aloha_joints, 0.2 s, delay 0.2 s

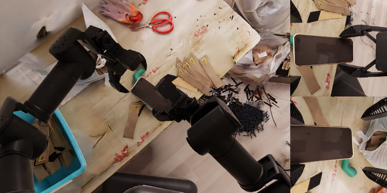R joints -19 -21 45 -121 -1 84 29, 374 -2 139, 25 43 -87, 85 -53 -2, 73. L joints -42 29 -45 -72 -11 -6 -89, 433 92 169, -29 -50 -82, -86 51 0, 94. Camera 179 36 1074, 22 2 -97, 11 -99 0
[-0.735, 0.504, -0.790, -1.260, -0.200, -0.102, -1.555, 0.99, -0.334, -0.359, 0.784, -2.110, -0.024, 1.466, 0.512, 0.78]

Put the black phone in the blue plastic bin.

[-0.735, 0.504, -0.790, -1.260, -0.200, -0.102, -1.555, 1.00, -0.354, -0.332, 0.801, -2.083, -0.015, 1.465, 0.500, 0.61]
